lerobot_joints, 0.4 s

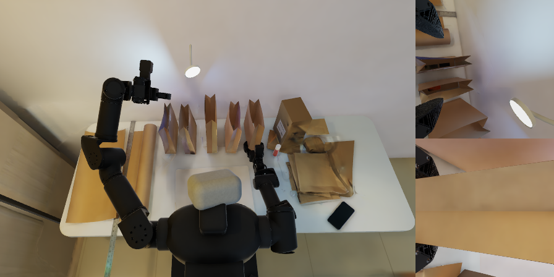R joints -20 -14 19 -54 -23 -5 -5, 646 -269 41, 94 0 -35, 0 -100 0, 69. L joints -103 36 -57 -54 129 85 61, 642 248 522, 59 -11 -80, -18 -98 0, 92. Camera -146 -1 1434, 51 1 -86, -2 -100 -3
{"right_j1.pos": -20.2, "right_j2.pos": -14.2, "right_j3.pos": 19.2, "right_j4.pos": -54.2, "right_j5.pos": -22.6, "right_j6.pos": -5.1, "right_j7.pos": -5.3, "right_grip.pos": 75, "left_j1.pos": -103.0, "left_j2.pos": 35.6, "left_j3.pos": -57.3, "left_j4.pos": -53.6, "left_j5.pos": 129.1, "left_j6.pos": 84.6, "left_j7.pos": 60.5, "left_grip.pos": 100}

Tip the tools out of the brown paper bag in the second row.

{"right_j1.pos": -22.3, "right_j2.pos": -12.7, "right_j3.pos": 19.2, "right_j4.pos": -47.7, "right_j5.pos": -21.8, "right_j6.pos": -9.0, "right_j7.pos": -3.8, "right_grip.pos": 30, "left_j1.pos": -103.0, "left_j2.pos": 35.6, "left_j3.pos": -57.3, "left_j4.pos": -53.6, "left_j5.pos": 129.1, "left_j6.pos": 84.6, "left_j7.pos": 60.5, "left_grip.pos": 100}
